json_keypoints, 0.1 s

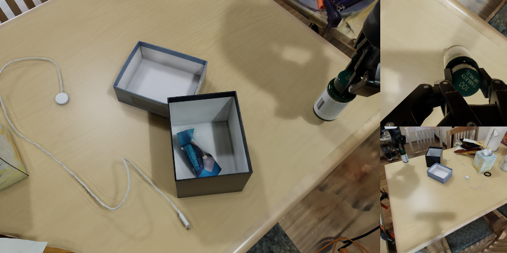R 409 354 133, -2 -1 -100, 86 51 -2, 39. Camera 819 393 567, -31 -33 -89, -73 68 1
{"arm": {"points": [411.5, 355.0, 252.8, 384.1, 338.6, 133.4, 434.8, 368.7, 132.2]}}

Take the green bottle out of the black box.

{"arm": {"points": [394.8, 352.9, 240.3, 385.0, 346.9, 120.4, 403.2, 357.1, 120.3]}}
